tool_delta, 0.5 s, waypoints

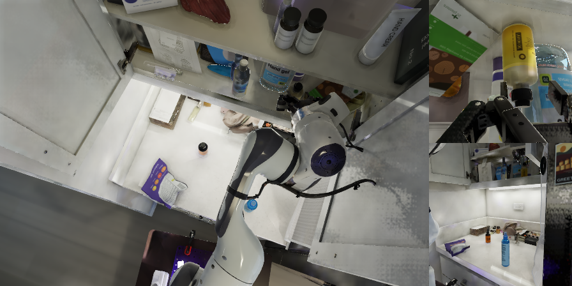R 241 794 393, 6 67 74, -100 0 8, 50. Camera 1433, 0 95 30, 100 0 0

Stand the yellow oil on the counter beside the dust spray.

R480498524499496500501
